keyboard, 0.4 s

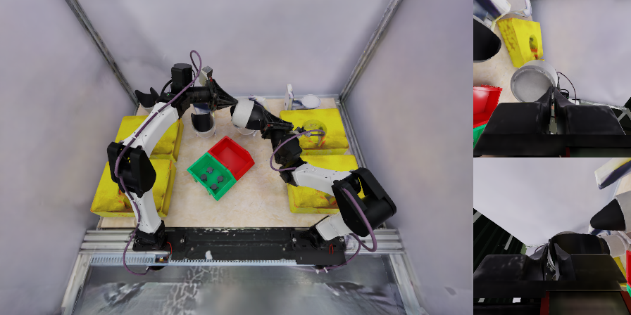R 84 581 519, -12 -11 99, -33 94 7, 14. L -28 548 548, 93 25 29, 27 -96 -4, 3. Camera 857, -3 87 49, 100 3 0

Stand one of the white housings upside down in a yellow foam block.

R> d5 r5 s9 i1 z28 L> a11 r7 w1 e1 x3
